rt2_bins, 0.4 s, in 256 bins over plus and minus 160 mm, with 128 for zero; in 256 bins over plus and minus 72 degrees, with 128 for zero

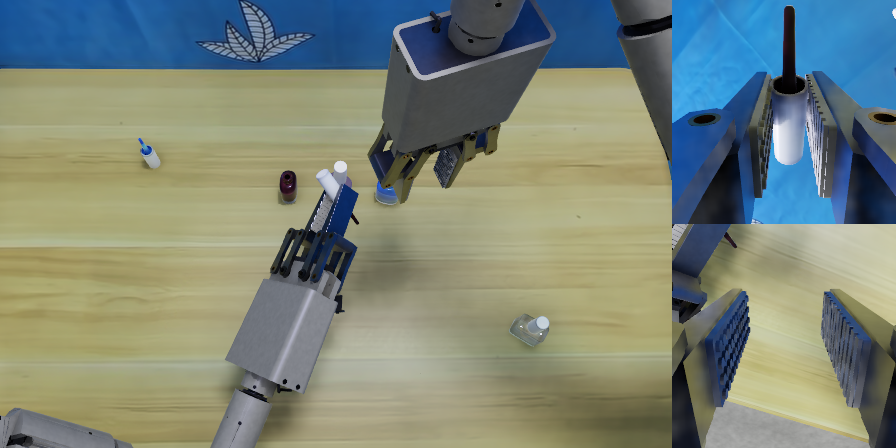R 496 -145 253, -7 2 -100, 34 -94 -4, 35. L 512 -68 152, 92 -39 7, 30 59 -75, 14. Camera 271 -55 777, 33 -2 -95, -1 -100 2

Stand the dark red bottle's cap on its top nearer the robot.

0 95 101 85 126 122 100 141 130 150 101 56 164 126 255
